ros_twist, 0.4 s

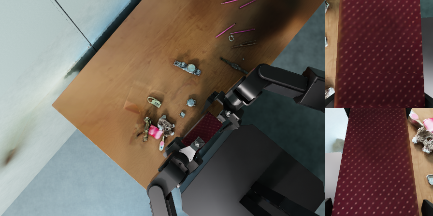R 376 -86 71, 4 77 -64, 100 -5 0, 87. L 381 37 70, -2 -55 -84, -100 4 0, 69. Camera 482 59 981, 6 -7 -100, -76 -65 0

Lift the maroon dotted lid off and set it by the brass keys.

right_twist: {linear: {x: 0.005, y: -0.067, z: 0.005}, angular: {x: -0.02, y: 0.00, z: -0.03}}
right_gripper: {position: 0.087}
left_twist: {linear: {x: 0.015, y: 0.055, z: 0.004}, angular: {x: 0.01, y: 0.02, z: 0.16}}
left_gripper: {position: 0.064}
